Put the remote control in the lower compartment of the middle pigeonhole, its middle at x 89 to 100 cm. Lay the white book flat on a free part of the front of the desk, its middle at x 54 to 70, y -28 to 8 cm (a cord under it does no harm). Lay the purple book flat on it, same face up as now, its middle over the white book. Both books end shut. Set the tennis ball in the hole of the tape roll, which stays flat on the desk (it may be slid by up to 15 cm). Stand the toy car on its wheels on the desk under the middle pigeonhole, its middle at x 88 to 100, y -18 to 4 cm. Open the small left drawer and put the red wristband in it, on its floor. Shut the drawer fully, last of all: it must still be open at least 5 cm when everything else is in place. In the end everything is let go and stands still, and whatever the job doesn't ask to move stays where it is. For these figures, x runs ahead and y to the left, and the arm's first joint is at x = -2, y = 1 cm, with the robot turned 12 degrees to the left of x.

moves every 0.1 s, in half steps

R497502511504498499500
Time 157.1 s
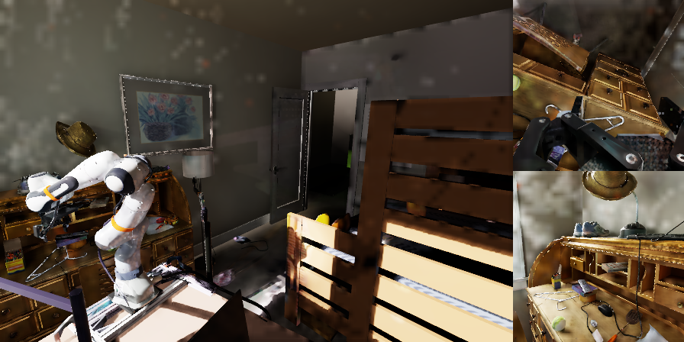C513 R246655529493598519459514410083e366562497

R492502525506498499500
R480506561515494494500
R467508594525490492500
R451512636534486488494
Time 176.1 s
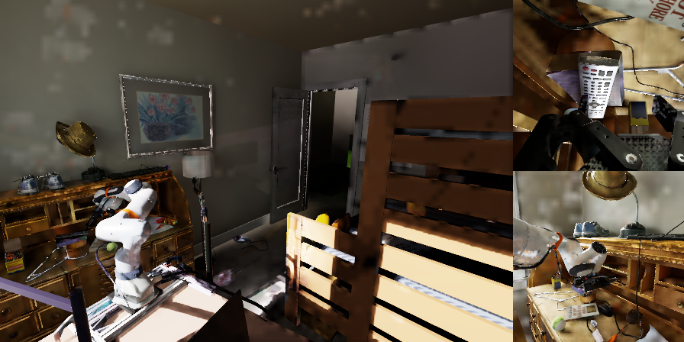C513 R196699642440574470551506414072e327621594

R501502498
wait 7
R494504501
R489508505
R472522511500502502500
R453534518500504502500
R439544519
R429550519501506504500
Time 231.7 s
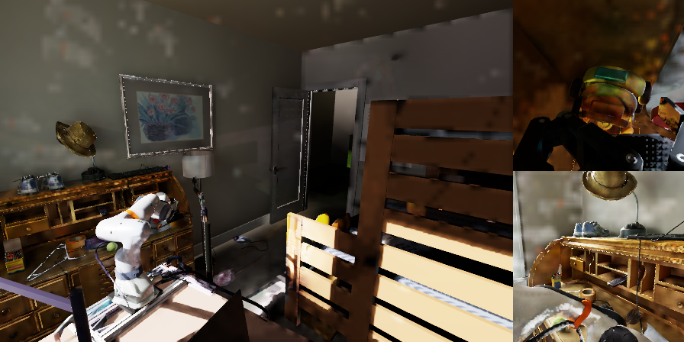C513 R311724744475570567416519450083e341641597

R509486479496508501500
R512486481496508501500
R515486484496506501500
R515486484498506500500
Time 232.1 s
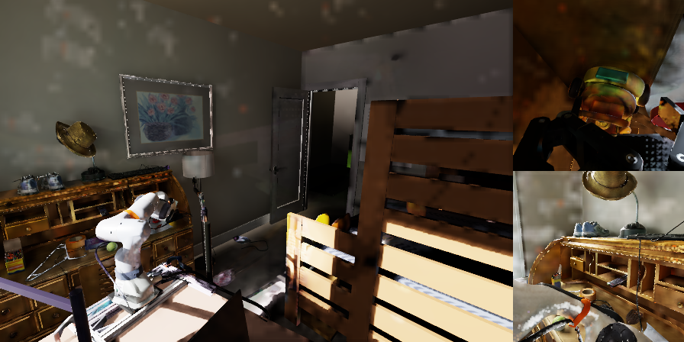C513 R311723743476570568415519451083e341639597

R515486486498506500500
R511492485496504501500
R506502482
R500512482494500501500
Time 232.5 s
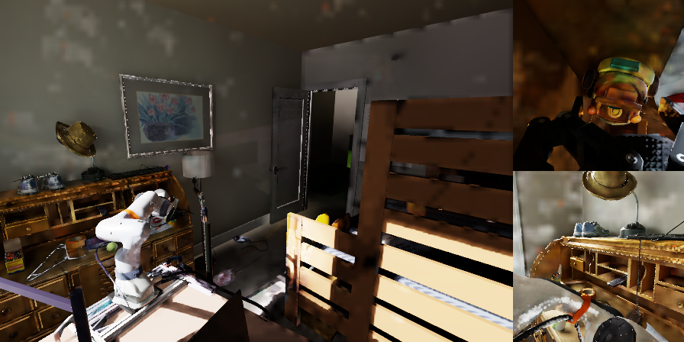C513 R314719744478569569414519453083e342636597

R498522482
R494526485
R492528485
R490526486
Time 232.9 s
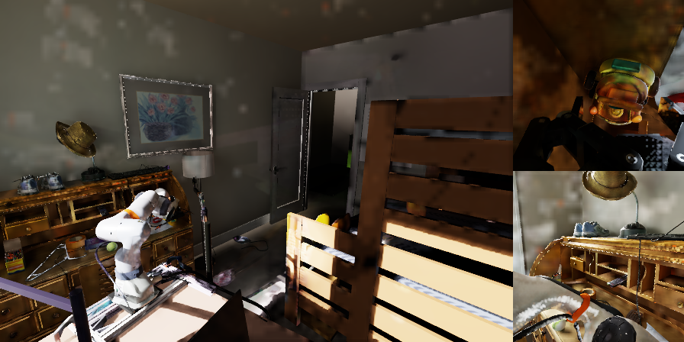C513 R315719744478569569413519454083e342634597

R490524486
R491524488
R491520490
R494514493
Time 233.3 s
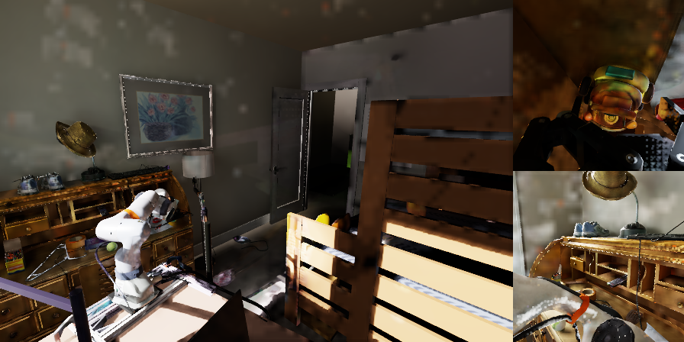C513 R314721742478571567414518453083e342634597

R496508499
R498504500
R499500502
hold
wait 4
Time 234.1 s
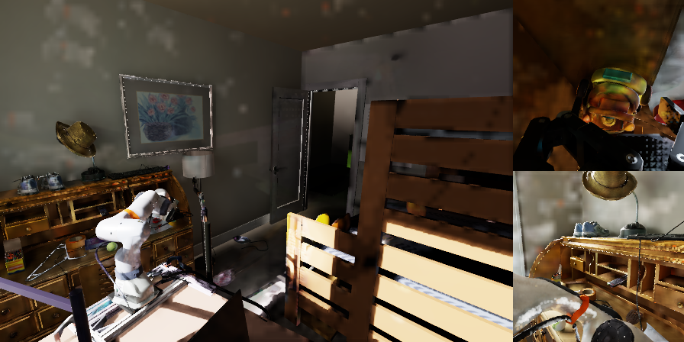C513 R314721742478571567414518453083e342634597

hold
hold
hold
hold
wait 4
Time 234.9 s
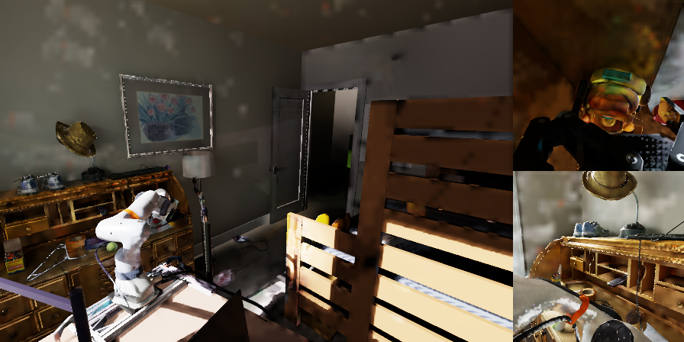C513 R314722742477571567414517453083e342635597

hold
hold
R501498504501500504500
R501498506501498506500
R503498505502498510500
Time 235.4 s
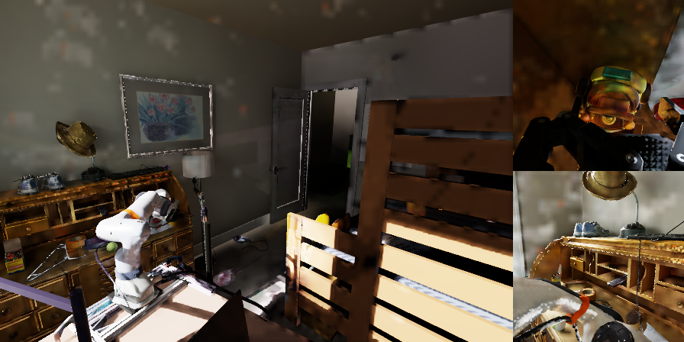C513 R314721742476570568414516452083e343635597

R505498505501498512500
R503500505501498512500
R501498506501496512500
R497500505501496512500
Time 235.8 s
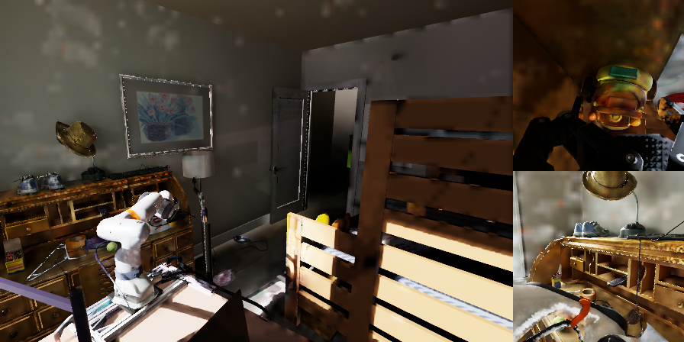C513 R315721743472567569413512452083e347637597

R495500503501494512500
R495500503499494513500
R492500502499494513500
R490500502499492513500
